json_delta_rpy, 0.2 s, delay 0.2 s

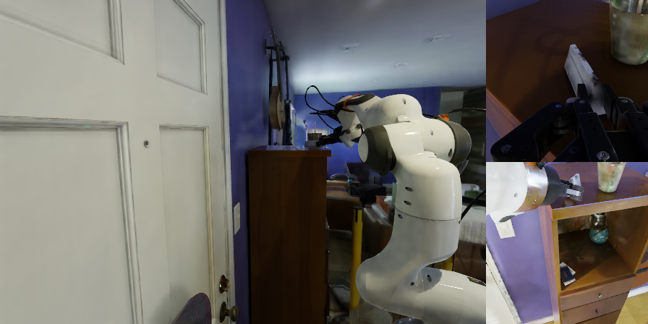R 626 341 25, 47 80 -36, 85 -52 -6, 20. Camera -625 97 100, 87 48 -13, 48 -88 -3

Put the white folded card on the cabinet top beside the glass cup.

{"arm": {"position": {"x": -0.1, "y": -0.2, "z": 0.4}, "grip": 0.00}}
